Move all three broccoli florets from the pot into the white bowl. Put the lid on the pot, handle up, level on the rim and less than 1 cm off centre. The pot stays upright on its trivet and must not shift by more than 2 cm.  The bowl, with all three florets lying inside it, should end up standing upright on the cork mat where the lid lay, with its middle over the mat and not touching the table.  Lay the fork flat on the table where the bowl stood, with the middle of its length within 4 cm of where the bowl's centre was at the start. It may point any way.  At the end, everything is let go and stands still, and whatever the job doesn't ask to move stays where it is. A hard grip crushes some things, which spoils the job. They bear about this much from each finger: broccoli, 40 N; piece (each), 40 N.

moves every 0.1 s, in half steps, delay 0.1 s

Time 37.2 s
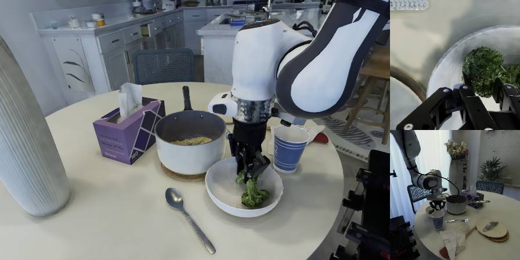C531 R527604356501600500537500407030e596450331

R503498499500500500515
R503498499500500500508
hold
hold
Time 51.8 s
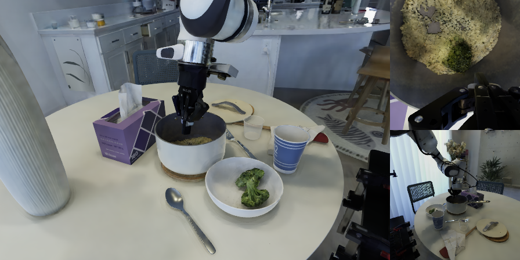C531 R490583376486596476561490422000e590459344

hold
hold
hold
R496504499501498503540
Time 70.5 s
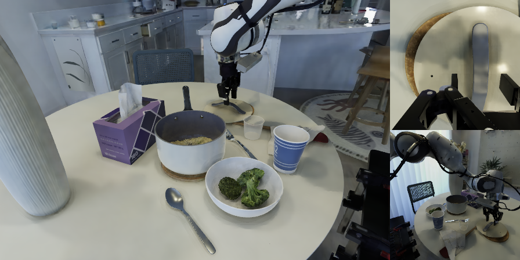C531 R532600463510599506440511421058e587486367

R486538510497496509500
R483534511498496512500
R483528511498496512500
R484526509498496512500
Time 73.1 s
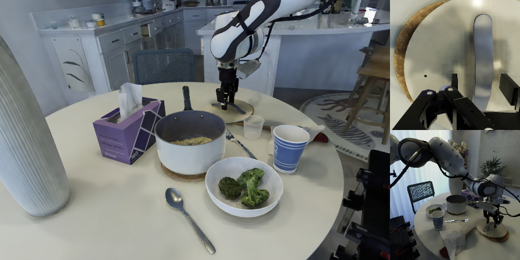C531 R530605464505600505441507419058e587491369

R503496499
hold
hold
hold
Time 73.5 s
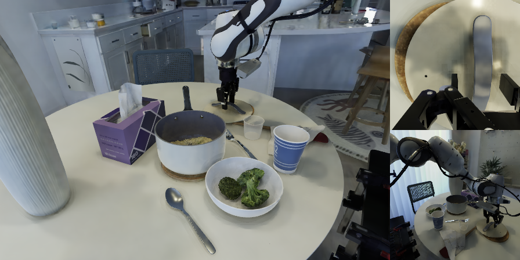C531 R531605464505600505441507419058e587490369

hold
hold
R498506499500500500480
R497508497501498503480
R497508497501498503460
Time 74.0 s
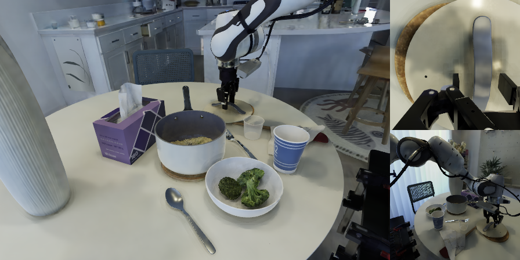C531 R531605464506600505441507419045e587490369

R496506499501498503460
R497504503503498503465
R496500505503498503476
R496500505503498503479
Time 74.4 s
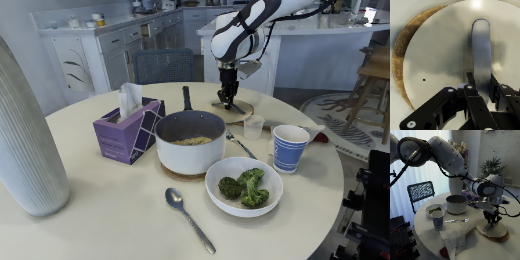C531 R531606463506600504441507419021e587490369

R496500505503498503479
R496500505503498503479
R496500505
R496500505
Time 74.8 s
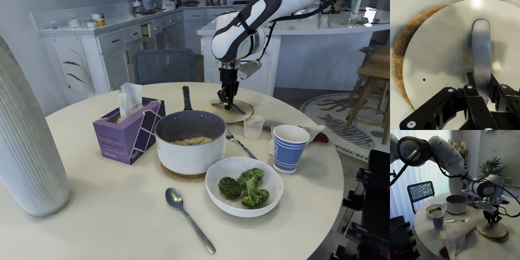C531 R531606463505600505441507419021e587489369

R496500505
R496500505
R496500505
R496500505
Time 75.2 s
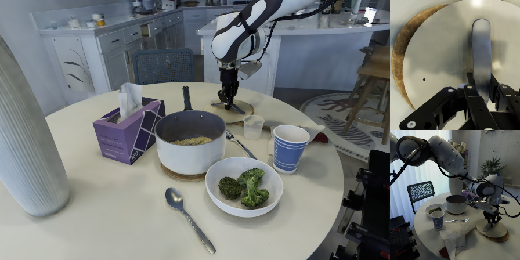C531 R531606463504600505442507419021e587489369

R497500503
R497502503
R497502503
R499500504
R499502504
R499502502
hold
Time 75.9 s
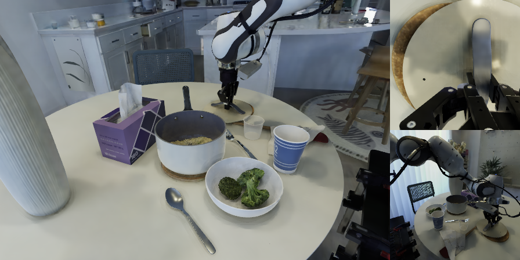C531 R531606464504600506442507419021e587489369

hold
R499478502
R499454502
R499410502
R501372498
R503342486
R507326475494502498490
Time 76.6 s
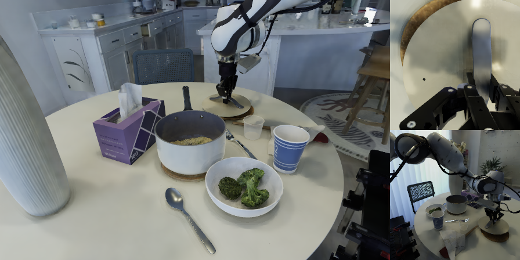C531 R529595466502600508442508419021e588485367

R500340453493500497490
R494360431493500497490
R488400412493500495490
R485430403493502495490
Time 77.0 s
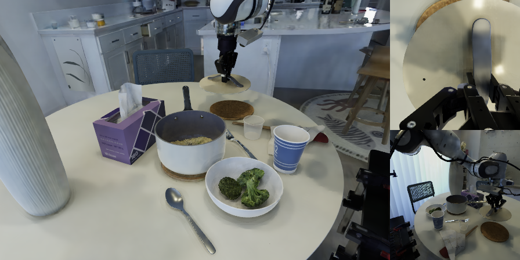C531 R526574463500600507443506418021e591475363

R483458391493504495490
R481474386493504495490
R481478384493506495490
R489480404495506496490
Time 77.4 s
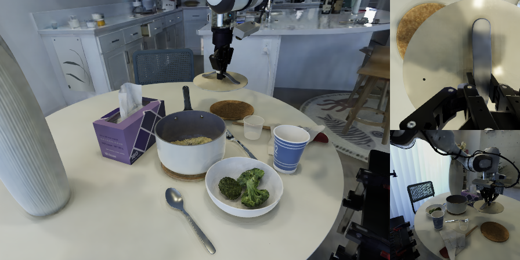C531 R520570450501600504444504417021e591469357

R487480408497506497490
R485480407499506497490
R481480401501506498490
R487480414501506498490
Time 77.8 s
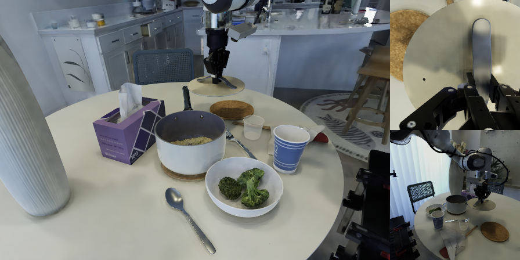C531 R515570438501600503444503417021e590465352

R486480412501506498490
R487480410501506498490
R482480404501506498490
R488482417501506496490
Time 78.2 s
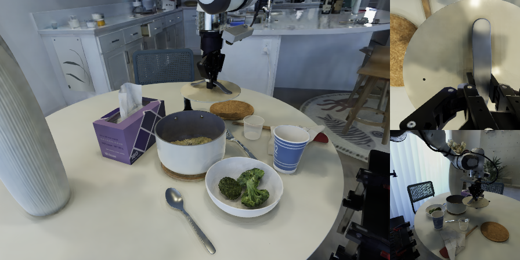C531 R509570426500600502444501417021e590461347

R487482414501506496490
R487482414501506496490
R483484408503506497490
R491482422503506497490
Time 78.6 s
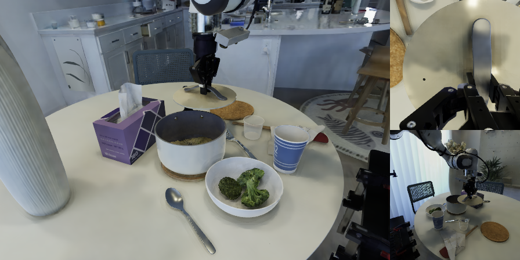C531 R504570415500600501444500417021e590459343

R489484419503506497490
R488486419503506497490
R485488413503506497490
R489486426503504497490
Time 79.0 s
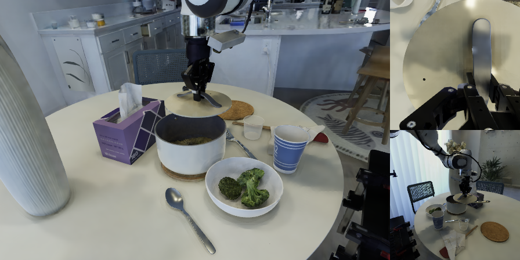C531 R499571403499600500443499418021e589457339

R490490424503504497490
R489492426503504497490
R490496428503506497490
R493496433503506497490
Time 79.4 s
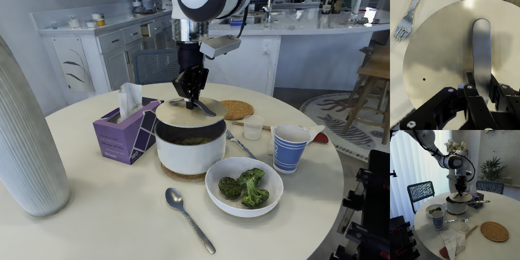C531 R494572392498600499444498418021e588457336

R498492452505506498490
R509500471506506496490
R514504486506504496490
R517510494506504496490
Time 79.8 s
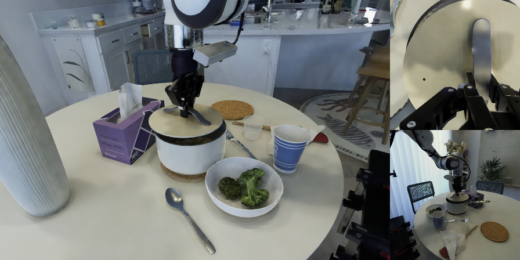C531 R492574386498600499443498418021e587457335

R517512496506504496490
R514512497506504496490
R511512498504504495490
R509506499504504495490
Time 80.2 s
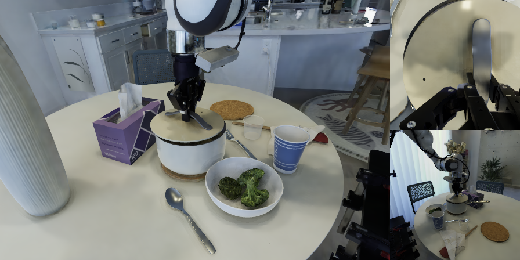C531 R493577385498600499443498418021e587457335

R507500498506504496490
R506496500506504496490
R506496500506504496490
R508496501506504496490
R508494501506504496490
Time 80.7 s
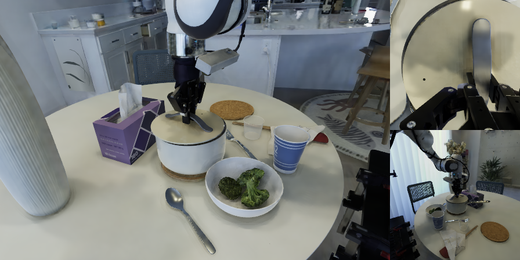C531 R493578385498600499443498418021e586457335

R506500500503504497490
R506506500
R506508500
R506508502
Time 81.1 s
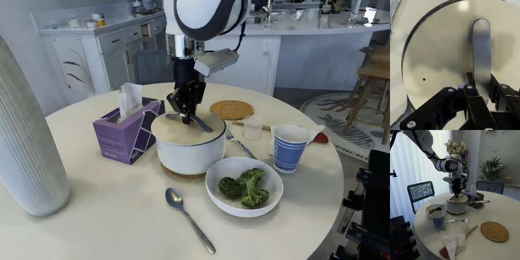C531 R493578385499600500442500419021e586457334

R507508503
R507506503
R507506503
R507506503
R507506503
R507506503
R507506503
R506506502
R506504502
R504504501
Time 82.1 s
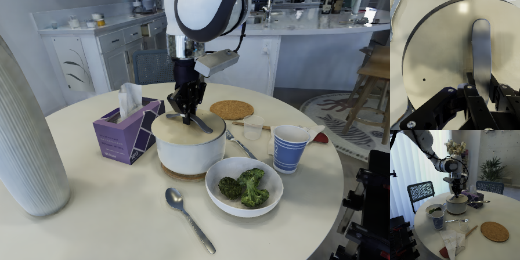C531 R493578385499600501441500419021e586457334

R504504500
R504504500
R506498500500500496490
R508490501496500492490
R508490501496500492490
R506490500496500494490
R496488500
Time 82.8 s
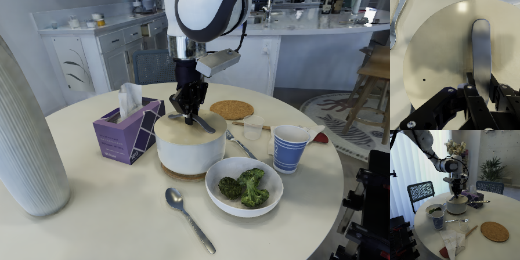C531 R495579386502600500441501419021e586457334

R493486497
R492486499
R492486499
R492490499
R492494499
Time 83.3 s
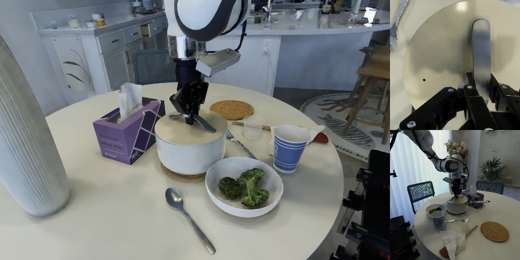C531 R495579385502600500441501419021e586457334

R492500499
R492504499
R492504499
R492504499
R492504499
R492504499
R492502499
R494502498
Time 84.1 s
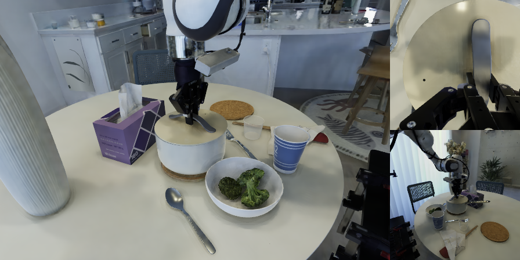C531 R495579386503600500441501419021e586458335

R494502498
R495500496
R497500497
R497500497499498502525
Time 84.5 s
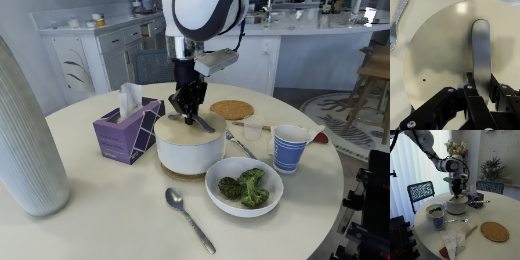C531 R494579386503600500441501419021e585458335

R497500497499498502525
R497500497499498502525
R501502498499500502516
R502504501500500500506
